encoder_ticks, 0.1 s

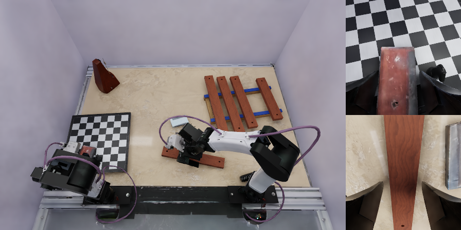R joints 54 92 47 -25 -7 -24, 169 -62 23, 9 34 -94, 98 -20 2, 72. L joints 76 76 22 -30 62 84, 168 432 42, 87 -16 -47, -18 -98 0, 73. Camera -159 -1 963, 51 2 -86, 0 -100 -3
2658,3100,2582,1761,1970,1775,72,2917,2915,2299,1702,2755,3005,73

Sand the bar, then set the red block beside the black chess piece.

2655,3106,2584,1761,1970,1778,72,2914,2909,2300,1706,2739,3002,75
